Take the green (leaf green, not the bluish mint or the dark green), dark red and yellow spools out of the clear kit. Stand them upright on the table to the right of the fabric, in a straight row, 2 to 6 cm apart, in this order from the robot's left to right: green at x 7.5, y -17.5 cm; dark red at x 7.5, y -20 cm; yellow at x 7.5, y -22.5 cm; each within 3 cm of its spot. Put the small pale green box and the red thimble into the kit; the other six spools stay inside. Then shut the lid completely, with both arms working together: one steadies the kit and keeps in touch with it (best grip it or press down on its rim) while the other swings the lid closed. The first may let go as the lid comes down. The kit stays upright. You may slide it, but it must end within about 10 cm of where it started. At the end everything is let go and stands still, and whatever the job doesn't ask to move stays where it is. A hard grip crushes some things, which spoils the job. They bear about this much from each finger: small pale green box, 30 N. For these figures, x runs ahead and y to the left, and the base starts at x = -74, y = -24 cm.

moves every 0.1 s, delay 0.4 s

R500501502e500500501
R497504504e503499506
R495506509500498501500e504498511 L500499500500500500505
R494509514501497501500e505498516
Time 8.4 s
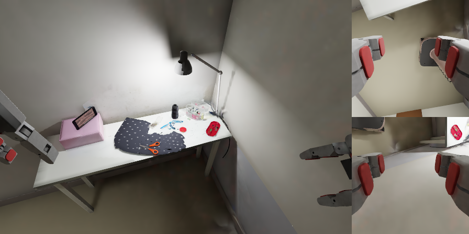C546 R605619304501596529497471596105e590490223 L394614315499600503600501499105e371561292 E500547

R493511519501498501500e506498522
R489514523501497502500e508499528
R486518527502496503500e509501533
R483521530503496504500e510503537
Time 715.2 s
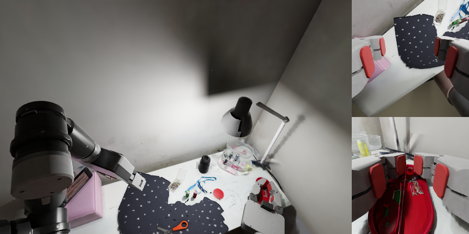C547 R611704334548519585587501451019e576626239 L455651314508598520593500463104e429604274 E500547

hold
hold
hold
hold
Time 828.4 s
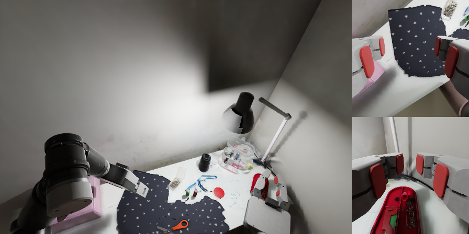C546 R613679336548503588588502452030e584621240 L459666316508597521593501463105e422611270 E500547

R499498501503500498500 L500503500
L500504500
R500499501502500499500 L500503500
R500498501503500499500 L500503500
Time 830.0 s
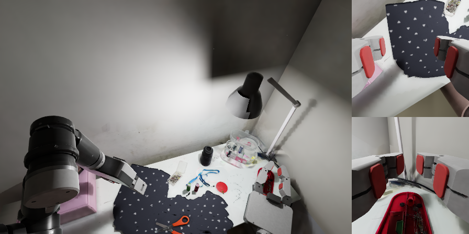C547 R605663336546487588589503454030e578621239 L453655313507598520593500463104e422605272 E500547

hold
hold
Re503503503
Re504503503
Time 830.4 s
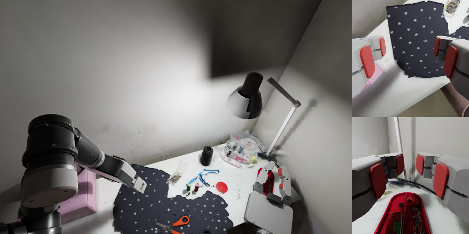C547 R606663336546486588589503454030e578622238 L454654313508598520593501463105e422604273 E500547

hold
hold
hold
hold
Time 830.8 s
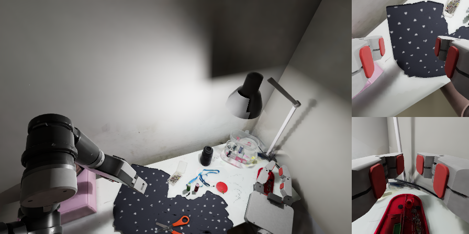C547 R606662336546485588589503454030e578622239 L454654313508598520593500463105e422604273 E500547

hold
Re504502502
Re504502502
hold
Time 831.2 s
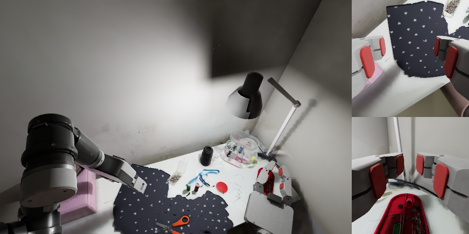C547 R606663336546486588589503454030e578622239 L454654313508598520593500463104e422604273 E500547

hold
hold
hold
hold
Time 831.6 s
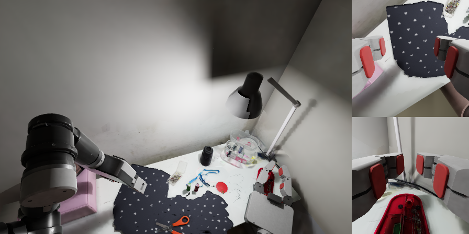C547 R606663336546485588589503454030e578622239 L454654313508598520593500463105e422604273 E500547

hold
hold
hold
hold
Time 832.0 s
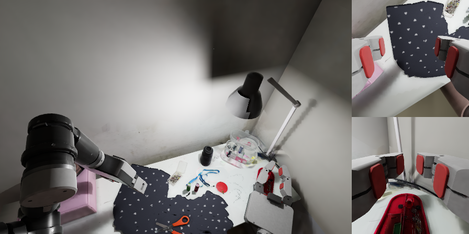C547 R606663336546485588589503454030e578622239 L454654313508598520593500463105e422604273 E500547

hold
hold
hold
hold
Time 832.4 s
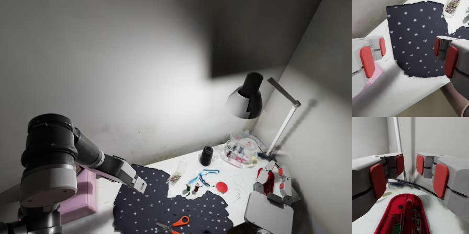C547 R606663336546485588589503454030e578622239 L454654313508598520593500463104e422604273 E500547

hold
hold
hold
hold
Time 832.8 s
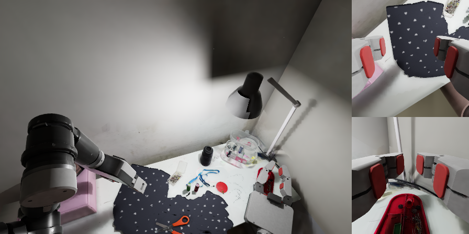C547 R606663336546485588589503454030e578622239 L454654313508598520593500463105e422604273 E500547

hold
hold
hold
hold
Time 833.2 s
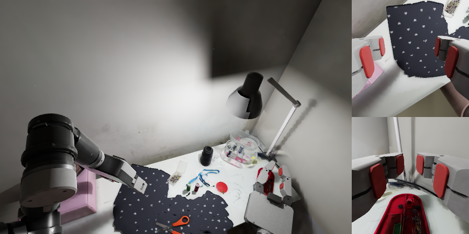C547 R606663336546485588589503454030e578622239 L454654313508598520593500463105e422604273 E500547

hold
hold
hold
hold
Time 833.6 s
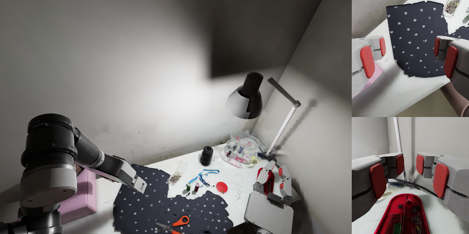C547 R606663336546485588589503454030e578622239 L454654313508598520593500463105e422604273 E500547

hold
hold
hold
hold
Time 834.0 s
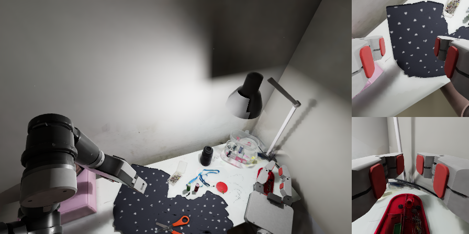C547 R606663336546485588589503454030e578622239 L454654313508598520593500463106e422604273 E500547

hold
hold
hold
hold
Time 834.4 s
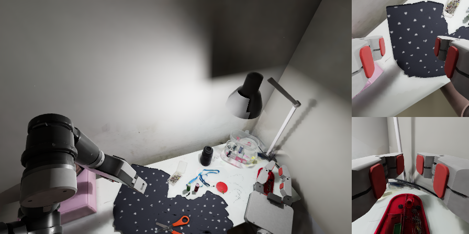C547 R606663336546485588589503454030e578622239 L454654313508598520593500463105e422604273 E500547

hold
hold
R500502500498500501500
R500505499496500502500
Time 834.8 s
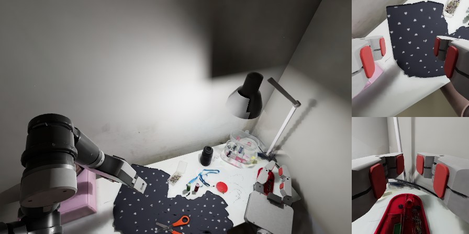C547 R606663336546485588589503454030e578622239 L454654313508598520593500463105e422604273 E500547

R499506497493500503500e499483567
R498508497490499504500e498480577
R498503500492499503500e498484554
R498502501494500502500e498490533
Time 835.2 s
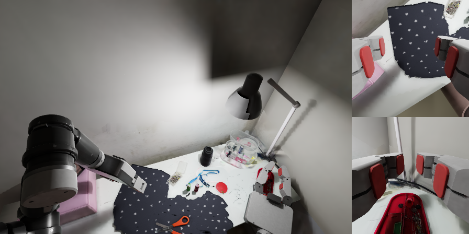C546 R606664336546487588589503454030e578621241 L453654314507598521593501463106e421604273 E500547

R499506498494500502500e499493524
R499506498494500502500e499494521
R499506499495500502500e499495519
R499505499497500501500e499499512
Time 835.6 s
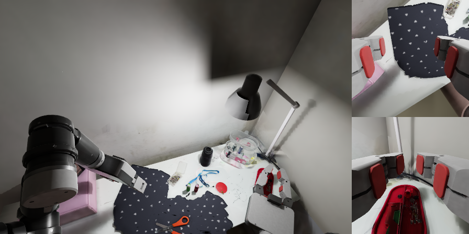C546 R612672335546499589589502454030e585619259 L460658313507598521593501464104e428608272 E500547

R500505499e499501507
R500505500499500501500e499502507
R500504500e500501508
R500503500499500500500e500501508
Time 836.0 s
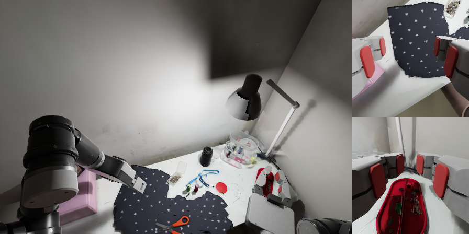C546 R611674335545507589589501455030e585616265 L460658313507598521593501464105e428608272 E500547

R500503499498500500500e499501508
R500503499e499501508
R499503500e499502506
R500503500499500501500e500502507
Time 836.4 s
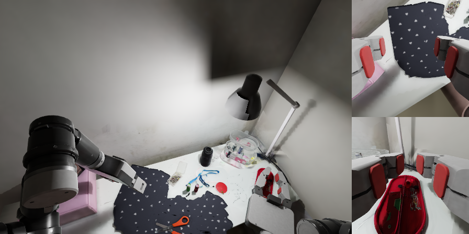C546 R611676334546509589589501454030e584616265 L460658313507598521593501464105e428608272 E500547

Re500501508
R500501500e499502505
R499502500e499503503
R500502500e499504503
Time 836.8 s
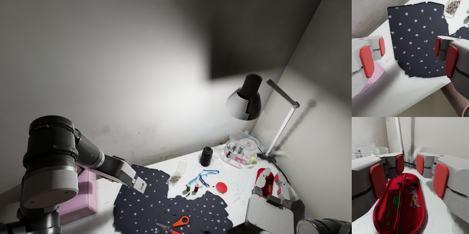C546 R611678334546511588589501454030e584616265 L460658313507598521593501464105e428608272 E500547

R500502500e499503504
R500502500e499503504
R500502500e499503504
Re499503504
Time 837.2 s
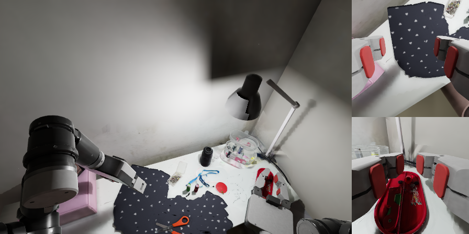C546 R611679334546512588589501454030e584616265 L460658313507598521593501464104e428608272 E500547

R500501500e499503504
R500502500e499503504
Re499503504
Re499502505
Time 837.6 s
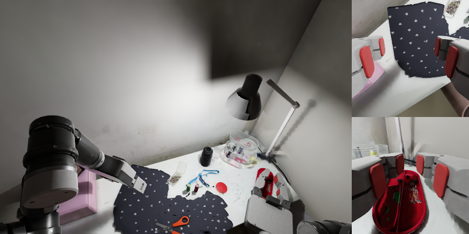C546 R612680334546512588589501454030e584617264 L460658313507598521593501464105e428608272 E500547

Re499502506
Re499502506
Re499502506
Re499502506
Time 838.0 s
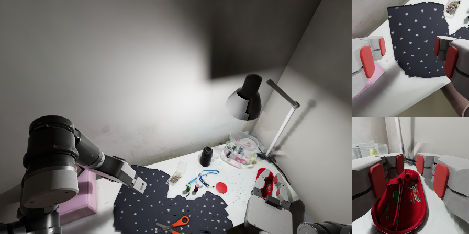C546 R612681334546512588589501454030e584617264 L460658313507598521593501464104e428608272 E500547

Re499502506
Re499502506
Re499502506
Re499502506
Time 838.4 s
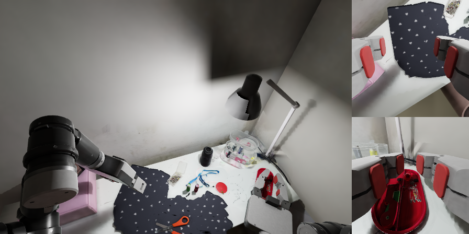C546 R612681334546512588589501454030e584617264 L460658313507598521593501464105e428608272 E500547

Re499502506
Re499502506
Re499502506
Re499502506
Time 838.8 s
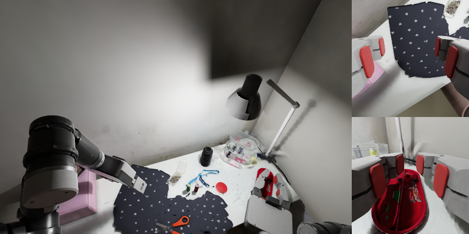C546 R612681334546512588589501454030e584617264 L460658313507598521593501464105e428608272 E500547

Re499502506
Re499502506
Re499502506
Re499502506
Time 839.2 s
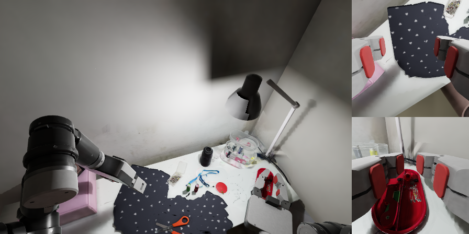C546 R612681334546512588589501454030e584617264 L460658313507598521593501464104e428608272 E500547

Re499502506
Re499502506
Re499502506
Re499502506
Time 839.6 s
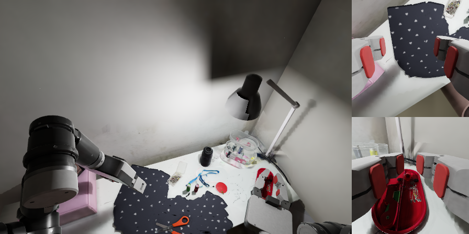C546 R611681334546512588589501454030e584617264 L460658313507598521593501464105e428608272 E500547

Re499502506
Re499502506
Re499502506
Re499502506
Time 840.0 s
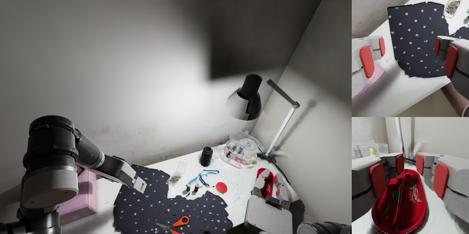C546 R611681334546512588589501454030e584617264 L460658313507598521593501464106e428608272 E500547

Re499502506
Re499502506
Re499502506
Re499502506
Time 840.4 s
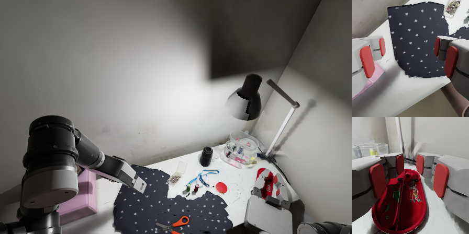C546 R611681334546512588589501454030e584617264 L460658313507598521593501464104e428608272 E500547

Re499502506
Re499502506
Re499502506
Re499502506
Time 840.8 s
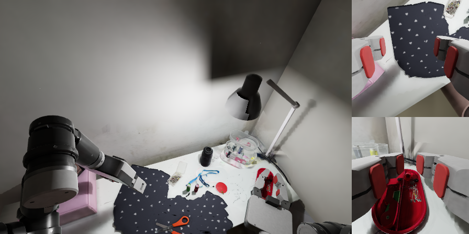C546 R611681334546512588589501454030e584617264 L460658313507598521593501464105e428608272 E500547

Re499502506
Re499502506
Re499502506
Re499502506
